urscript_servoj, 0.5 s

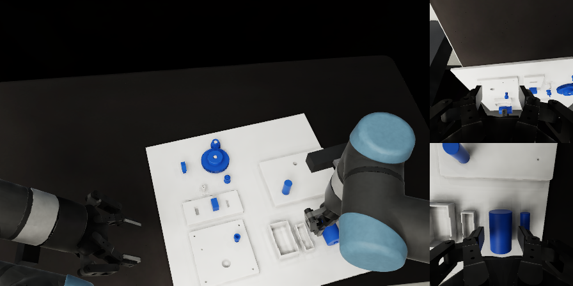R joints -196 -80 129 -139 -90 -32, 448 -237 44, 0 0 -100, 28 -96 0, 46. L joints -194 -81 139 -163 -130 -113, 402 130 98, 5 -67 -74, 100 7 0, 51. Camera 153 -10 755, 57 -1 -82, -2 -100 0
servoj([-3.4161, -1.3946, 2.2588, -2.4313, -1.5763, -0.5520]) # right
rq_move(116) # right
servoj([-3.3817, -1.4168, 2.4306, -2.8467, -2.2616, -1.9698]) # left
rq_move(101) # left

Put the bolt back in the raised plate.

servoj([-3.4159, -1.4330, 2.2432, -2.3768, -1.5765, -0.5517]) # right
rq_move(115) # right
rq_move(100) # left
